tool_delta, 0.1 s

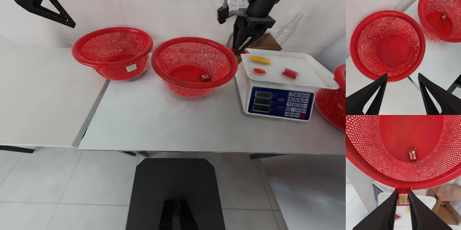R 228 181 372, 0 100 0, 4 0 100, 23. L -304 105 374, 36 86 35, 70 0 -72, 66. Base. Camera 348, 1 87 49, 100 -1 0

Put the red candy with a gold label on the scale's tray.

R486500501501501502477 L500500500500500500499 B500500500
